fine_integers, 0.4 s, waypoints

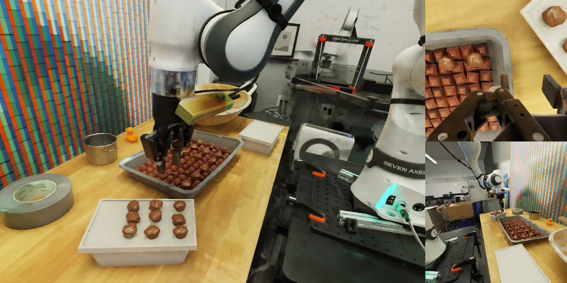R 481 288 122, 3 0 -100, 16 99 0, 40. Camera 213 680 414, 35 -83 -43, -90 -43 9
48111,28770,12151,2424,31034,-11,3979

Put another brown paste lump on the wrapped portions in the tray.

49600,37076,10919,4882,31077,-23,3931
